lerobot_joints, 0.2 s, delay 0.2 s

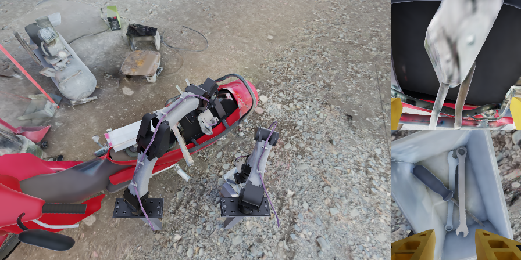R joints -20 172 54 33 -4 -38, 234 -303 278, 12 3 -99, 31 -95 1, 31. L joints -36 126 114 -59 -12 110, 427 -42 725, 39 -2 -92, -54 80 -25, 92. Camera -190 -12 1544, 53 -1 -85, -1 -100 0
{"right_j1.pos": -20.3, "right_j2.pos": 171.8, "right_j3.pos": 54.3, "right_j4.pos": 33.3, "right_j5.pos": -4.2, "right_j6.pos": -38.4, "right_grip.pos": 34, "left_j1.pos": -36.1, "left_j2.pos": 125.5, "left_j3.pos": 114.1, "left_j4.pos": -58.9, "left_j5.pos": -12.1, "left_j6.pos": 109.5, "left_grip.pos": 99}

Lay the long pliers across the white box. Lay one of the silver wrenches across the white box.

{"right_j1.pos": -24.6, "right_j2.pos": 177.7, "right_j3.pos": 57.8, "right_j4.pos": 34.6, "right_j5.pos": -4.5, "right_j6.pos": -43.6, "right_grip.pos": 21, "left_j1.pos": -35.4, "left_j2.pos": 128.6, "left_j3.pos": 113.2, "left_j4.pos": -54.4, "left_j5.pos": -11.8, "left_j6.pos": 109.2, "left_grip.pos": 95}
